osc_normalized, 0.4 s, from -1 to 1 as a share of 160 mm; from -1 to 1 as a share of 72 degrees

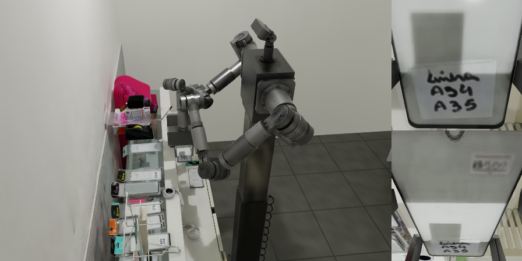R 402 61 296, 0 34 -94, -100 0 0, 80. L 404 133 291, -1 -5 -100, -100 1 1, 74. Camera 495 1559 1407, -9 -82 -56, -99 10 0

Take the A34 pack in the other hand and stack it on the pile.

[-0.005, 0.003, -0.026, 0.001, 0.002, 0.000, -0.85, 0.000, 0.000, 0.000, 0.000, 0.000, 0.000, -0.70]
